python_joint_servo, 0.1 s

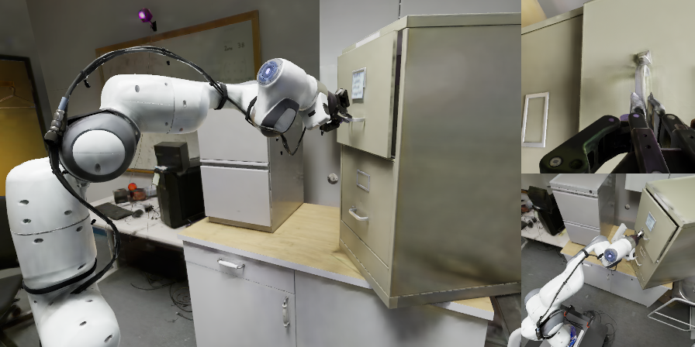R joints -11 1 -11 -97 27 165 76, 699 -299 542, 90 -24 -36, 27 -35 90, 12. Camera -169 -558 590, 81 54 -23, 55 -83 -5
arm.servo_j([-0.200, 0.022, -0.194, -1.691, 0.475, 2.872, 1.330])
arm.gripper.move(0.012)

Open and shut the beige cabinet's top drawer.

arm.servo_j([-0.226, -0.294, -0.069, -2.049, 0.252, 2.915, 1.562])
arm.gripper.move(0.000)
